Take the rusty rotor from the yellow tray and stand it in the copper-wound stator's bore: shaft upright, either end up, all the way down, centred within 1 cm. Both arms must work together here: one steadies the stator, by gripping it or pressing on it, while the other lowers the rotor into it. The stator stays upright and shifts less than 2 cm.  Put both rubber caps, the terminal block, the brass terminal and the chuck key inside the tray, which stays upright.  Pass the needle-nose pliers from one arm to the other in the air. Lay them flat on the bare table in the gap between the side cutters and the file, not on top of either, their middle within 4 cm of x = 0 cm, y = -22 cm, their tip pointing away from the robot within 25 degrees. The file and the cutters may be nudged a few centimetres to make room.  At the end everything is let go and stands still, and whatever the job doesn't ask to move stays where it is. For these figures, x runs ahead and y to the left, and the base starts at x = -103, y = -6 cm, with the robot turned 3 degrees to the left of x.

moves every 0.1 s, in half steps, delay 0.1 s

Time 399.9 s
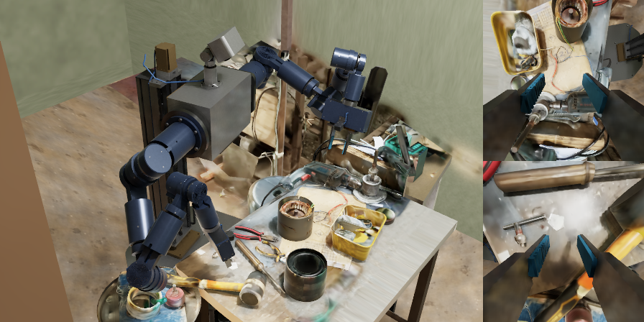C535 R488817563524596511545499411037e431785519 L584770653479594472420500560051e590747720 E505558

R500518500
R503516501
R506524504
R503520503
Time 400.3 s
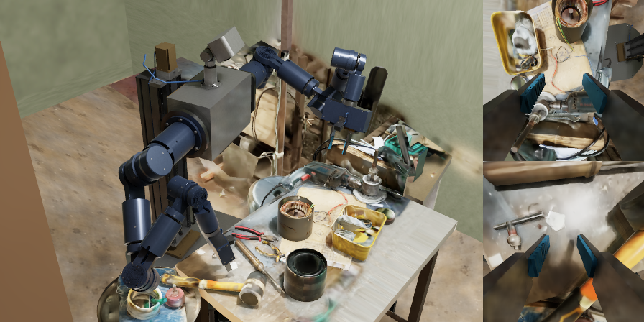C535 R489821564524596511545499411036e427787520 L584770653479594472420500560051e590747720 E505558

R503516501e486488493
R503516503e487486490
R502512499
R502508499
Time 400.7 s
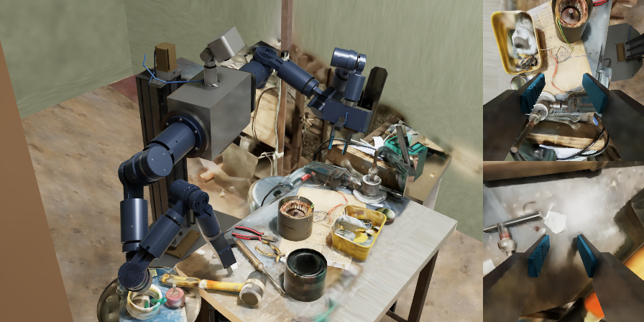C535 R489825564524596511545499411036e425786520 L584770653479594472420500560051e590747720 E505558

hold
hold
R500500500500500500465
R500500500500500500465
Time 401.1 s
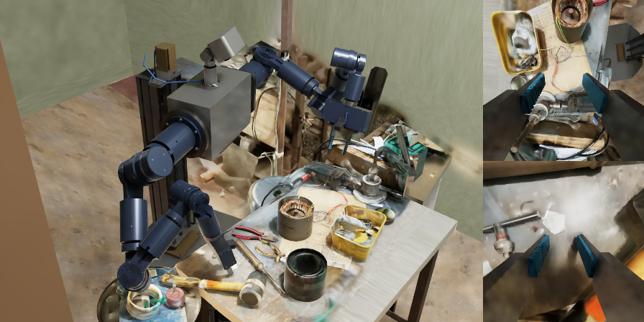C535 R489825564524596511545499411018e424786520 L584770653479594472420500560051e590747720 E505558

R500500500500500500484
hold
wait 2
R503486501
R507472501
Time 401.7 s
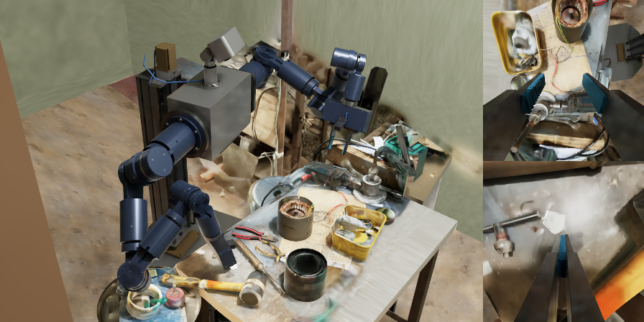C535 R489825565523597511545500411000e427786520 L584770653479594472420500560051e590747720 E505558

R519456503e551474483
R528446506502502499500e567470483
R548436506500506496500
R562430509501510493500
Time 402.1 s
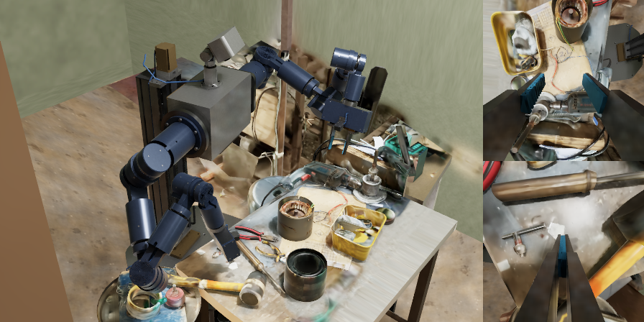C535 R494816565524596512543500410000e437781518 L584770653479594472420500560051e590747720 E505558

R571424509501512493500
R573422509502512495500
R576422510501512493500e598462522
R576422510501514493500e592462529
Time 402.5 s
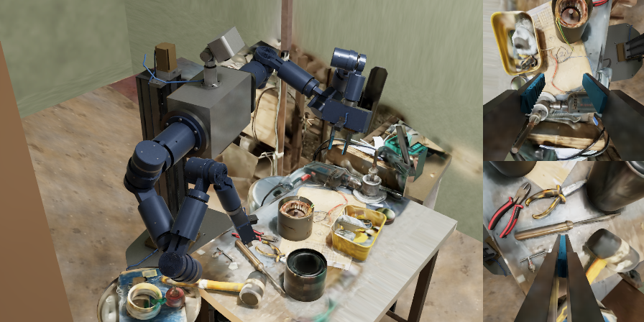C535 R509800567529595510534500406000e458773519 L584770653479594472420500560051e590747720 E505558

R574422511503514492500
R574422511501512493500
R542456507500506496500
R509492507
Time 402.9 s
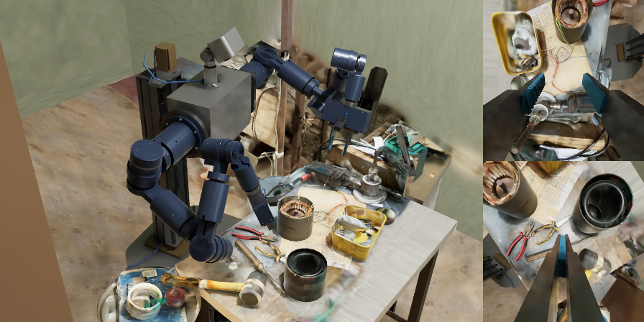C535 R524784569534594508524500403000e476767527 L584770653479594472420500560051e590747720 E505558

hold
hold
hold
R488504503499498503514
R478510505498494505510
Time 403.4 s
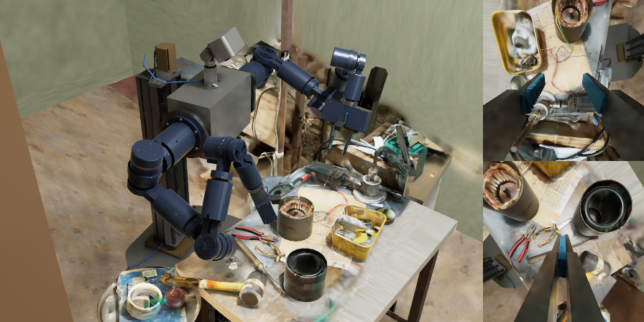C535 R525784569534593509525500403005e479767529 L584770653479594472420500560051e590747721 E505558

R476512505499494507500
R476512505500494506500e484492483
R474514506500494506500e480490478
R476512504498494505500
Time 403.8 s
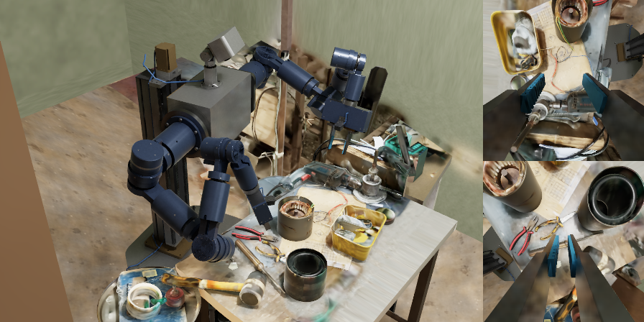C535 R519786571530595510529501404012e477767527 L584770653479594472420500560051e590747721 E505558

R476512504498494505500
R478512505498496505500
R478512505498494505510
R476512505500494506510e488494487
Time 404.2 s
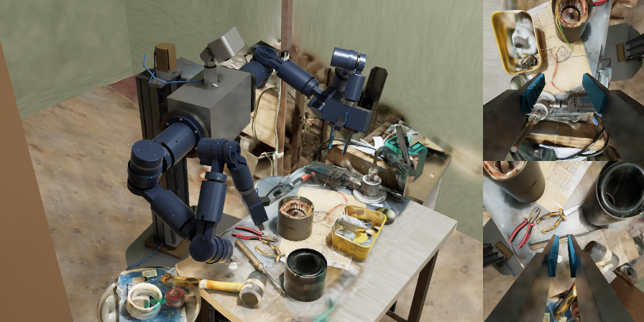C535 R515788572527596510533501405016e476767526 L584770653479594472420500560051e590747721 E505558

R476512505500494506500e486492486
R476512504498494505500
R474512506499494507500
R474512506499494507500
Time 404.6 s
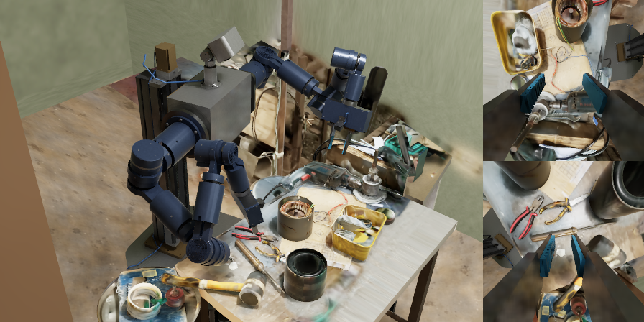C535 R509791573521597510537502407022e474767525 L584770653479594472420500560051e590747721 E505558

R476512505498494505500
R478512505500494504500
R478512505500494504510
R476512505499494507510e493496492
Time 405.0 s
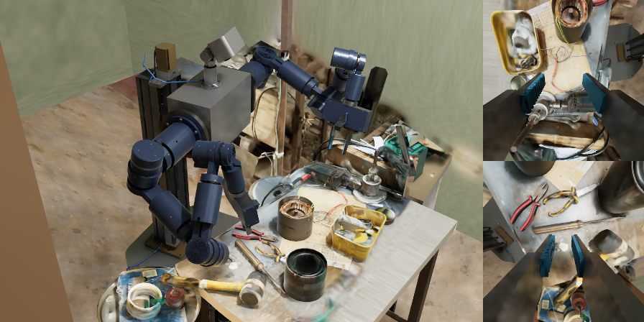C535 R504793574517598510542502409030e473767524 L584770653479594472420500560051e590747721 E505558

R476512505499494507500e493494492
R476512504498496505500
R474512504498494505500
R476512505499494507500
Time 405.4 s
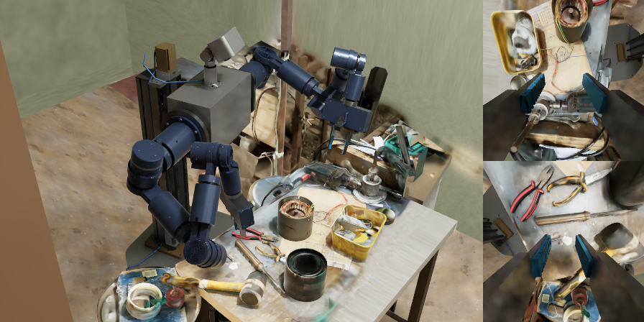C535 R499796575512599509545503411032e472767524 L584770653479594472420500560051e590747721 E505558

R476512505500494506500
R478512505500494504500
R478514505498496505508
R478516505500496504508
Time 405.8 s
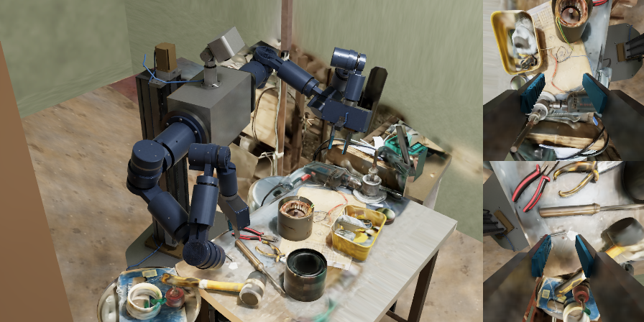C535 R494799576507599509549504413038e471769524 L584770653479594472420500560051e590747721 E505558

R478516505500496504500
R478516505500496504500
R478516505500494504500
R476516505498496505500
